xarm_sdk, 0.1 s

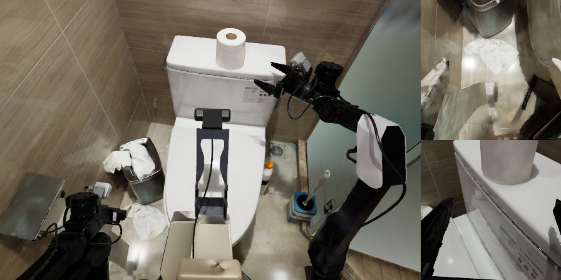R 479 -167 310, 63 77 -9, 77 -64 -1, 95. L 136 316 48, 65 -4 -76, -11 -99 -4, 95. Camera -140 6 864, 55 0 -83, 2 -100 1
right.set_servo_cartesian([479.2, -166.5, 310.3, -171.0, -84.9, 41.5])
right.set_gripper_position(850)
left.set_servo_cartesian([136.0, 316.4, 47.6, -176.7, -40.7, -8.6])
left.set_gripper_position(850)

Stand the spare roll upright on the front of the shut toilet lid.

right.set_servo_cartesian([504.4, -148.4, 321.9, -163.2, -88.2, 35.5])
